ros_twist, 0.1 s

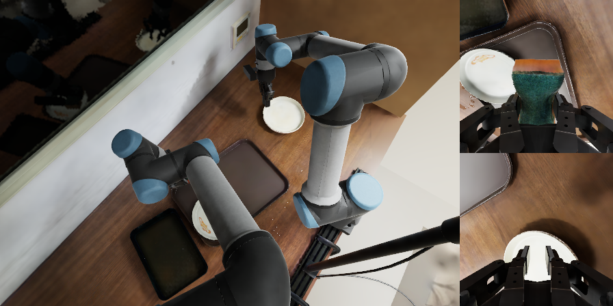R 467 -458 108, -30 26 -92, 71 -58 -39, 22. L 518 21 176, -24 -26 -94, 79 -62 -4, 39. Camera 178 221 1065, 26 -37 -89, -82 -57 0

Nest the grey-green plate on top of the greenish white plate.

right_twist: {linear: {x: -0.042, y: 0.276, z: -0.009}, angular: {x: 0.02, y: 0.04, z: -0.38}}
right_gripper: {position: 0.022}
left_twist: {linear: {x: 0.000, y: 0.000, z: 0.000}, angular: {x: 0.00, y: 0.00, z: 0.00}}
left_gripper: {position: 0.000}
